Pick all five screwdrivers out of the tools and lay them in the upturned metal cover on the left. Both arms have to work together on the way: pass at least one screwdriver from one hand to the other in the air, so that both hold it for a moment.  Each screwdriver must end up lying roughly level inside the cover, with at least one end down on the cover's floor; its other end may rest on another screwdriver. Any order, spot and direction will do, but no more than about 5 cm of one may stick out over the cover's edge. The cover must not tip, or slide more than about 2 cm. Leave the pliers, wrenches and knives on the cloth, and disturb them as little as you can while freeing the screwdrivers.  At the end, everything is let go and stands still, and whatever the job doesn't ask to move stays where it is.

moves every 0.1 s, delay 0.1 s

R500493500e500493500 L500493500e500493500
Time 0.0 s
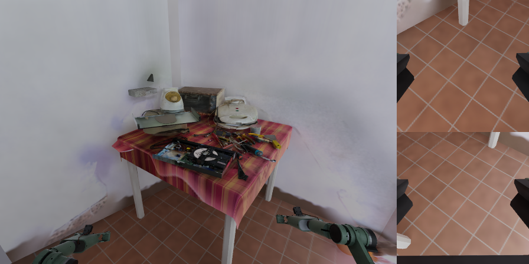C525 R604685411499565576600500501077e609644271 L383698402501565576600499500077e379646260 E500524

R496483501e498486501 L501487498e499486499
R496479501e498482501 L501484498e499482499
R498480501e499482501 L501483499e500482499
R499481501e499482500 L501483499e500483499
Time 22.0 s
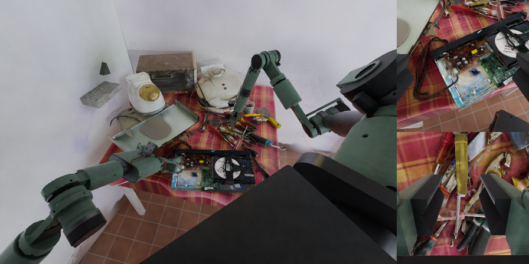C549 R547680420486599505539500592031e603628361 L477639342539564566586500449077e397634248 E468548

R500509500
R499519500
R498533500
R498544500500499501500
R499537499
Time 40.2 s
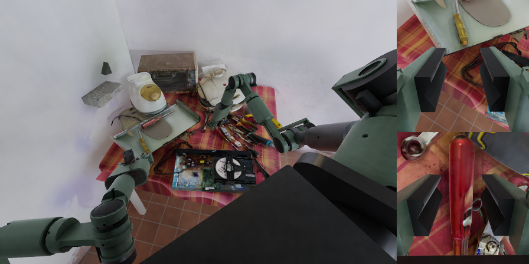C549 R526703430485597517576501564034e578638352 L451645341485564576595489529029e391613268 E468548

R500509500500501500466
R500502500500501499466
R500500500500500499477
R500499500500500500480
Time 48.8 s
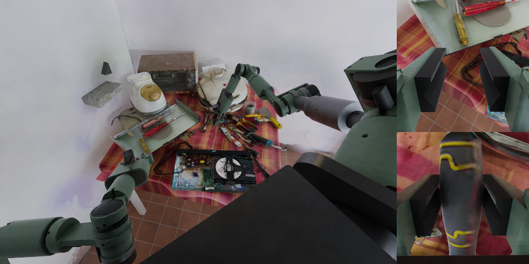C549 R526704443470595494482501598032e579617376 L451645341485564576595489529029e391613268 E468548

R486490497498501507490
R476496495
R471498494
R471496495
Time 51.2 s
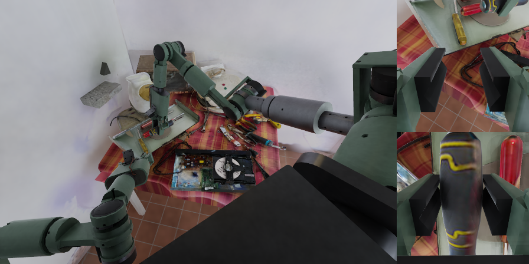C549 R455665389484597485433500574032e532610365 L451645341485564576595489529029e391613268 E468548

R497511497
R500503500
hold
hold
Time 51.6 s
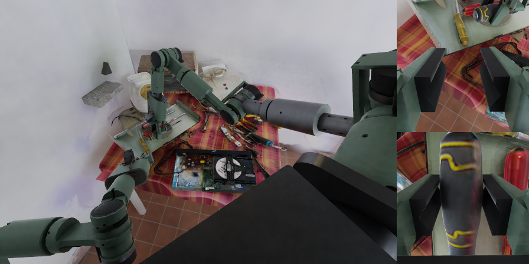C549 R455670388485598484433501574032e530612362 L451645341485564576595489529029e391613268 E468548

hold
R500506500
R500513500
R500515499
R500516499
R500509500500500501514
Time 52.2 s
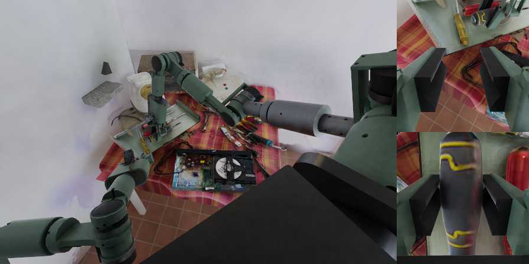C549 R454674388484597484433501574032e530613362 L451645341485564576595489529029e391613268 E468548

R500502500500500501514
R500501500500500500513
R500500500500500500507
hold
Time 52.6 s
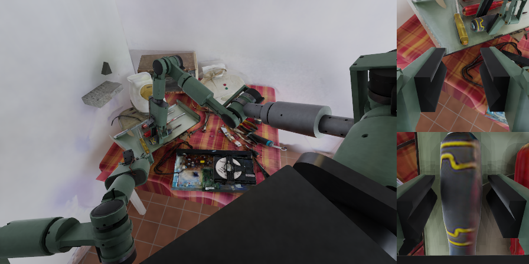C549 R454677388484597484433501574043e531614361 L451645341485564576595489529029e391613268 E468548

hold
R500491500
R500482500
R506473501500506499500
R513468501499512497500
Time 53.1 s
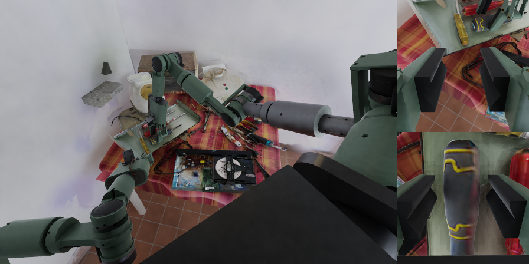C549 R455672387484597484434501575043e531614362 L451645341485564576595489529029e391613268 E468548

R535479503499520496487
R553491504498526495487
R562499505498526495490
R563501505498525495500
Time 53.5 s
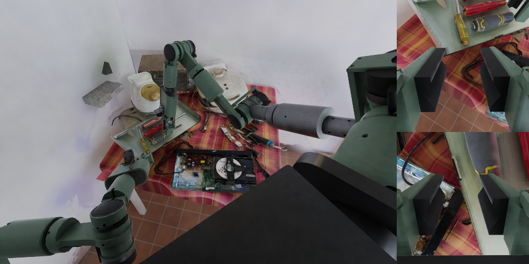C549 R471663389485598487462506592028e539618362 L451645341485564576595489529029e391613268 E468548

R564502504498525495500
R563501504498525495500
R563501505498525495500
R562501505498525495500
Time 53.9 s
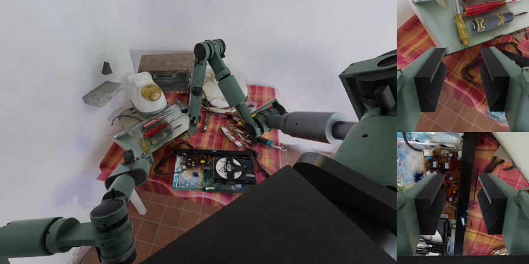C549 R498663391488599490500511599028e554627361 L451645341485564576595489529029e391613268 E468548

R562501504498526494500
R563501504498526494500
R563501504498525495500
R563500504498525495500
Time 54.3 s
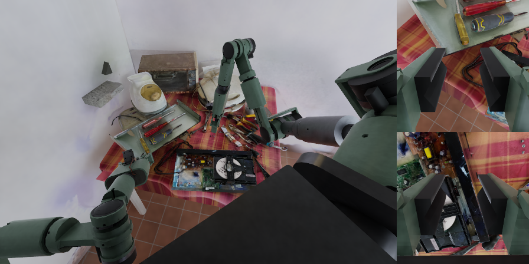C549 R525663392492599490540512591028e568632359 L451645341485564576595489529029e391613268 E468548

R562501504498526495500
R563502504498526495500
R560510504498529494500e539504493
R556518504497532493500e537505488
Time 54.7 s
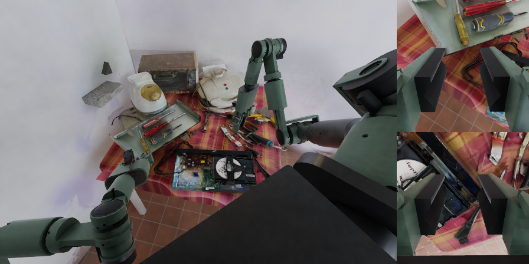C549 R551664394496599490574510567028e582635356 L451645341485564576595489529029e391613268 E468548

R544532502498518496500
R532543501500504499500
R518535500
R506525499
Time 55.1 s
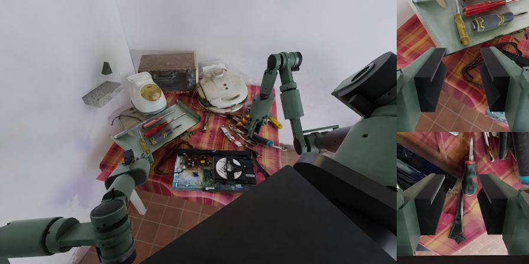C549 R569678395499599489587506548028e595638349 L451645341485564576595489529029e391613268 E468548

R501512499
R501503499
hold
hold
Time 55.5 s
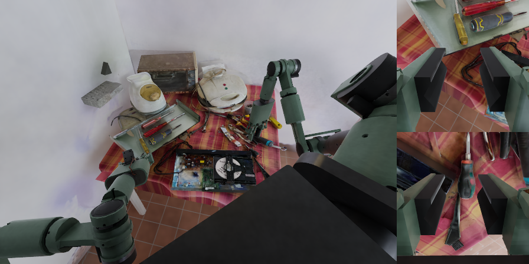C549 R569682395498599489587507548028e596640345 L451645341485564576595489529029e391613268 E468548

R500509500501502501500
R501519500502503501500
R502533499504505501500
R502544499506507502500
R501537498504505502500
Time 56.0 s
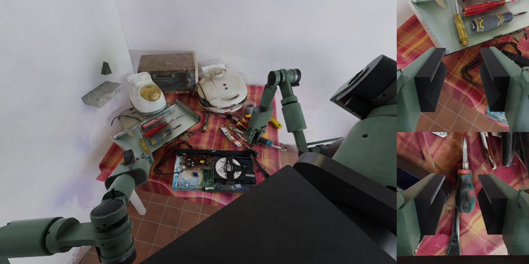C549 R569693396496600495590506544028e597643338 L451645341485564576595489529029e391613268 E468548

R501527498
R501520499
R500516500
R500509499500500500472
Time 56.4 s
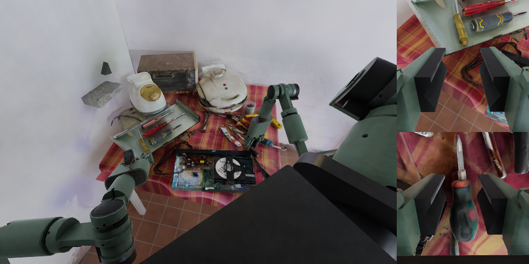C549 R570704396494600497591506540028e598645330 L451645341485564576595489529029e391613268 E468548

R500503499500500500472
R500501500500500500482
R500500500500500500482
R500500500500500500482
hold
R500490500
R500481500
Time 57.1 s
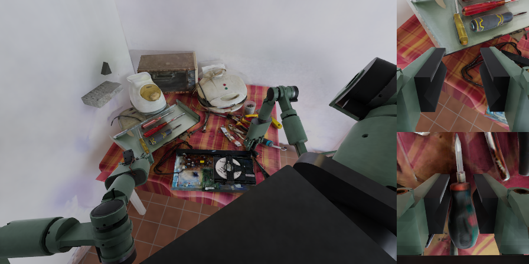C549 R570706395495600497591506540020e598646329 L451645341485564576595489529029e391613268 E468548

R500469500501497500490
R501460501501495499490
R499448502501491499490
R495439503502486499490
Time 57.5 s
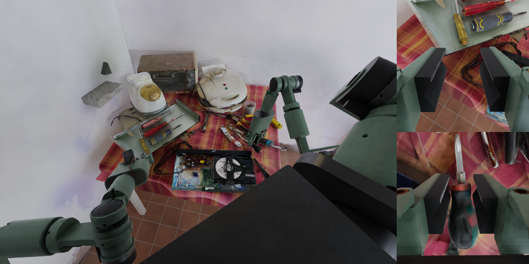C549 R570691395496600497589505546020e598643335 L451645341485564576595489529029e391613268 E468548

R483441507503484498490
R471445510503483498490
R456460515503482498490
R445473518503483498490
